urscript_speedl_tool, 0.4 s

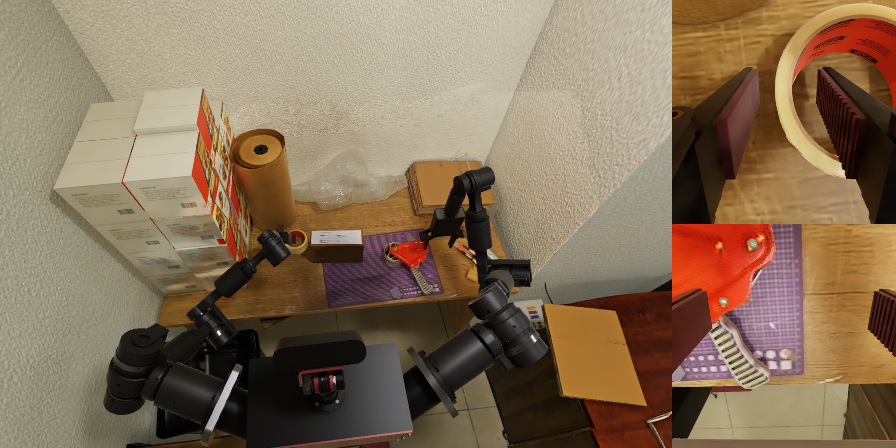R 348 1163 679, 1 100 0, 100 -1 7, 86. L -240 1253 774, 2 87 50, 100 -1 -2, 35. Camera 1292, -2 83 56, 100 3 0

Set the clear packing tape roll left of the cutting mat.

speedl(in_tool([0.000, 0.000, 0.000, 0.00, 0.00, 0.00]), a=5) # right
rq_move(0) # right
speedl(in_tool([0.022, 0.000, -0.054, 0.00, 0.00, 0.00]), a=5) # left
rq_move(129) # left
